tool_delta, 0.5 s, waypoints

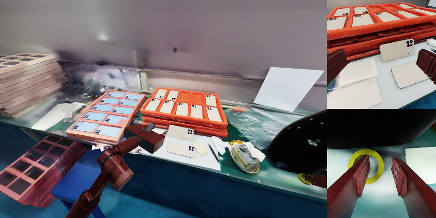R 737 624 199, 10 86 50, 98 0 -20, 29. L -33 463 385, 48 46 75, 85 -1 -53, 92. Base. Camera 646, 0 64 77, 100 0 0

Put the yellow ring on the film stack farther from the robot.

R499500501500500500473 B500500500
